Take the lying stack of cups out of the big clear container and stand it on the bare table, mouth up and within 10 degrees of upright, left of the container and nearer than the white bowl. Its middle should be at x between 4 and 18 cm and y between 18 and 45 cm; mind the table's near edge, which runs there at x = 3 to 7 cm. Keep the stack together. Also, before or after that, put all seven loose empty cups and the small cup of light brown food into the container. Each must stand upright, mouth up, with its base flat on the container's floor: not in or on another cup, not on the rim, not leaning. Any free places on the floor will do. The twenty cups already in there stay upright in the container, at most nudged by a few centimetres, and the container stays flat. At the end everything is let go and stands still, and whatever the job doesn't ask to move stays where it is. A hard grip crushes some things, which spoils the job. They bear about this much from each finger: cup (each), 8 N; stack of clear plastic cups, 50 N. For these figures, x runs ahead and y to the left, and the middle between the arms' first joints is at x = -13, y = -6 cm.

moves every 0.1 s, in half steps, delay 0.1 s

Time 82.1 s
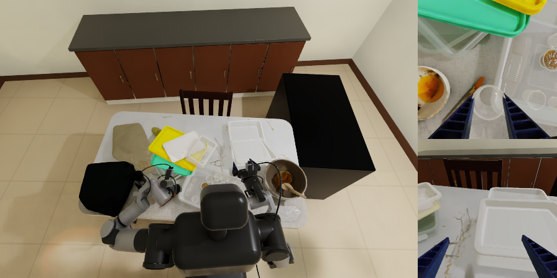C558 R553789391477524594597502523104e587782263 L457804352519590538598487482041e398757286

L639472494511576503500e540500593
L618474485514572506500e542492586
L596478481512564508500e537488571
L575482481509550508500e534486559
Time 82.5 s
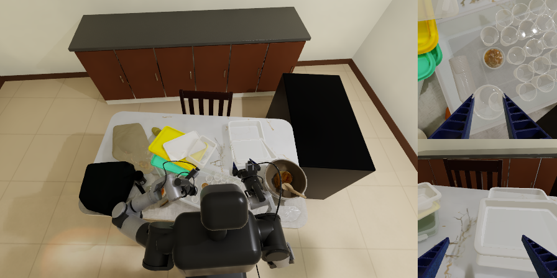C558 R553789391477524594597502523104e587782263 L484798350536588531574494433041e405757304

L553488485508538506500e527488545
L530494489504522504500e514492525
L512498495501508501500e507496510
hold
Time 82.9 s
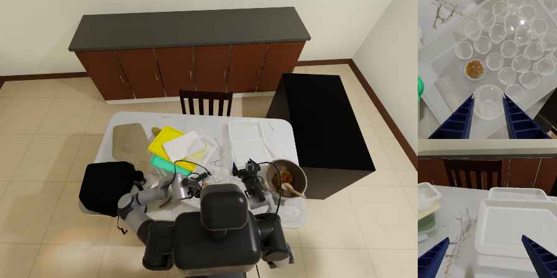C558 R553789391477524594597502523104e587782263 L493796347539588526557499418041e410755312

hold
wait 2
L500512500
L500524500
L499532499
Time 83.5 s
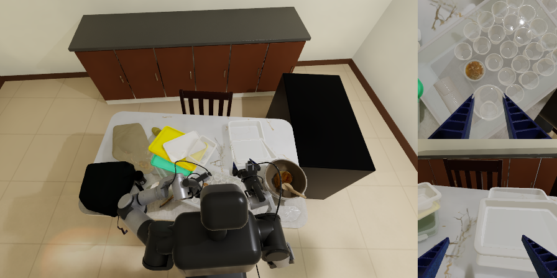C558 R553789391477524594597502523104e587782263 L494797347539588526556500417041e410755311

L499530499
L499530499
L500530500
L499532499
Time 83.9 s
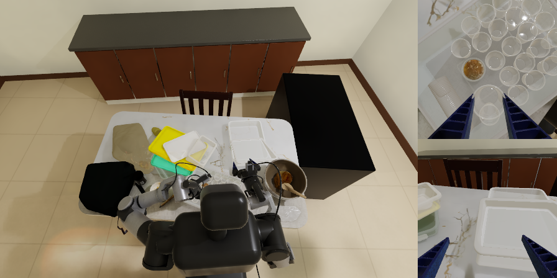C558 R553789391477524594597502523104e587782263 L493803347539588526556500417041e410758308

L501530499
L501530499
L501530499
L500530497
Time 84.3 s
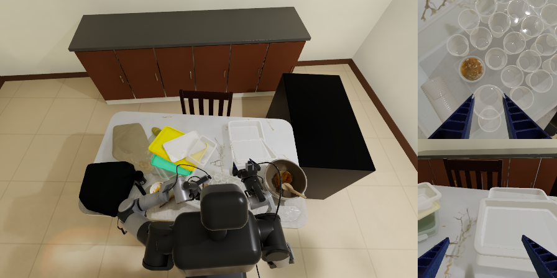C558 R553789391477524594597502523104e587782263 L493809347539588526556500417041e409760306

L500530497
L501530499
L500530500
L500530500
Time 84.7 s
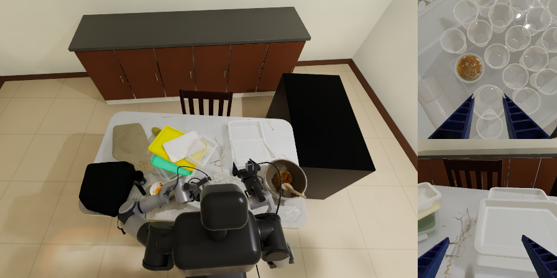C558 R553789391477524594597502523104e587782263 L493815347539588526556500417041e410762303

L501530499
L501530499
L500532497
L499522499
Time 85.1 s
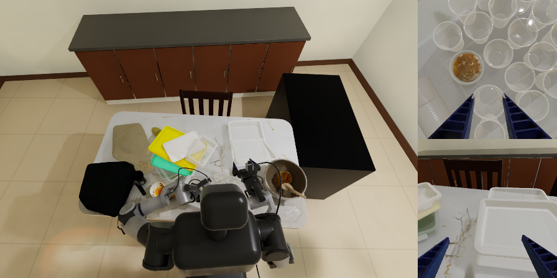C558 R553789391477524594597502523104e587782263 L493821347539588526556500417041e410764301

L501514499
L503510500
L501508499500500500507
L500504500500500500507
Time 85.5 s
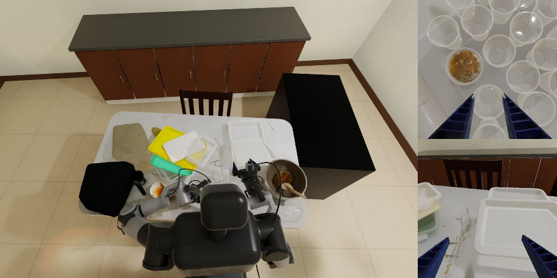C558 R553789391477524594597502523104e587782263 L493824347539588526556500417042e410765300

L500502500500500500505
L500500500
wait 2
L500488500
L500476500
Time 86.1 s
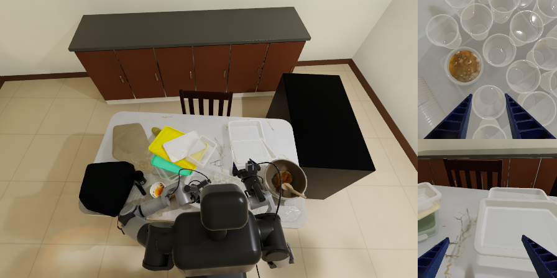C558 R553789391477524594597502523104e587782263 L493824347539588526556500417048e410765300

L501468504
L501468504
L500468503
L500466503
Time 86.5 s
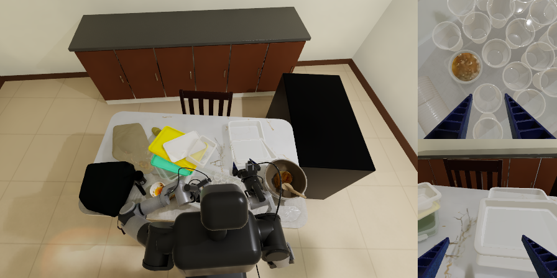C558 R553789391477524594597502523104e587782263 L494819347539589526556499417048e410763302

L498478504
L497480511504494504500
L491476514504490510500
L495470515504490510500e515488535
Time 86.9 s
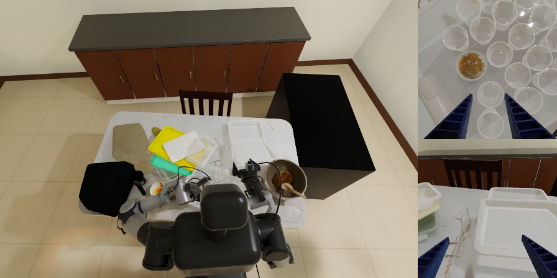C558 R553789391477524594597502523104e587782263 L492814348536589528559502419048e411762305

L493474517504490510500
L497482511504494507500
L501492504
hold
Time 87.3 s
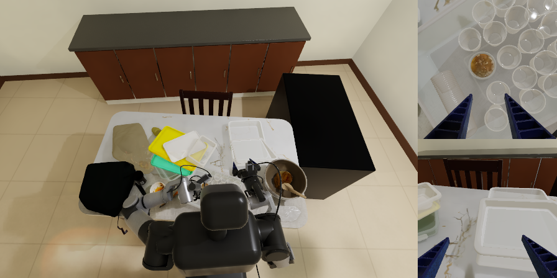C558 R553789391477524594597502523104e587782263 L491810350528591531563507423048e414761310

hold
hold
L492502509502490509500
L483508517505480517500
L489508515505484514500
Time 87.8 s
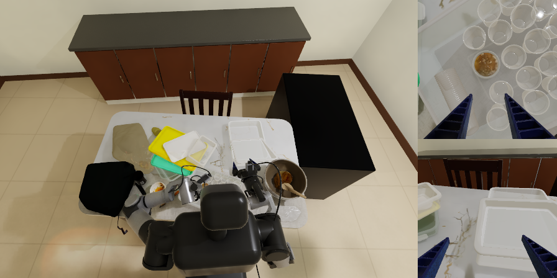C558 R553789391477524594597502523104e587782263 L490810352523591534567511427048e416761312

L489510515505484514500e523480538
L485510516506480519500e527472545
L483508517506484519500
L489508515503486516500
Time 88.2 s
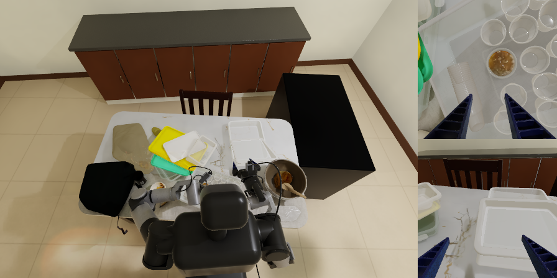C558 R553789391477524594597502523104e587782263 L487812355507592540575522437048e422758319

L486508515503486516500e527478533
L488508513504486513500e524468535
L488506513505490512500
L491506511502490511500
